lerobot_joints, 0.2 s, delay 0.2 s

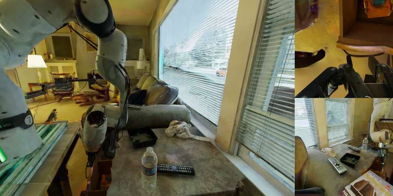R joints 4 52 9 -141 105 162 89, 212 109 11, -20 39 -90, -13 -92 -37, 33. Camera 362 -472 520, 24 93 -28, 97 -25 2
{"j1.pos": 3.9, "j2.pos": 52.2, "j3.pos": 9.3, "j4.pos": -141.2, "j5.pos": 105.5, "j6.pos": 162.0, "j7.pos": 88.6, "grip.pos": 38}

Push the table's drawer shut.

{"j1.pos": 6.5, "j2.pos": 68.3, "j3.pos": 10.6, "j4.pos": -132.7, "j5.pos": 103.0, "j6.pos": 160.3, "j7.pos": 89.3, "grip.pos": 0}
